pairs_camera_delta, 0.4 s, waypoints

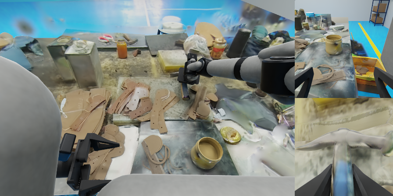R 190 -100 775, -8 6 99, 98 18 7, 28. L -84 163 368, 99 0 12, 8 70 -71, 89. Base. Camera 542, 1 -71 -71

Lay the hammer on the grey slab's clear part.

R: position x=-1 y=+13 z=+12 rotation rx=-0.3 ry=+0.0 rz=+0.0 grip=+23 | L: position x=+0 y=+0 z=+0 grip=+1 | base forward=+0 left=+0 turn_left=+0.0
